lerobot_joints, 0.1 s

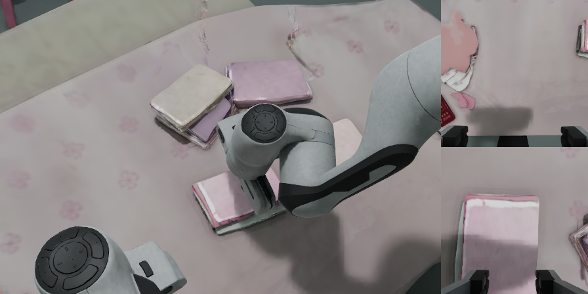R joints 22 24 9 -124 -28 155 19, 505 -18 115, 21 -3 -98, 96 -16 21, 40. L joints -1 -39 0 -159 -1 121 45, 329 322 308, 2 0 -100, -1 -100 0, 78. Camera 128 291 1019, 43 -30 -85, -56 -83 0
{"right_j1.pos": 22.1, "right_j2.pos": 24.4, "right_j3.pos": 9.4, "right_j4.pos": -123.6, "right_j5.pos": -27.6, "right_j6.pos": 154.9, "right_j7.pos": 19.1, "right_grip.pos": 51, "left_j1.pos": -0.8, "left_j2.pos": -39.3, "left_j3.pos": -0.5, "left_j4.pos": -159.1, "left_j5.pos": -0.6, "left_j6.pos": 120.8, "left_j7.pos": 44.7, "left_grip.pos": 100}

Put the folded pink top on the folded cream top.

{"right_j1.pos": 27.2, "right_j2.pos": 19.4, "right_j3.pos": 6.9, "right_j4.pos": -129.8, "right_j5.pos": -30.9, "right_j6.pos": 155.5, "right_j7.pos": 30.3, "right_grip.pos": 50, "left_j1.pos": -0.8, "left_j2.pos": -39.3, "left_j3.pos": -0.5, "left_j4.pos": -159.1, "left_j5.pos": -0.6, "left_j6.pos": 120.8, "left_j7.pos": 44.7, "left_grip.pos": 100}
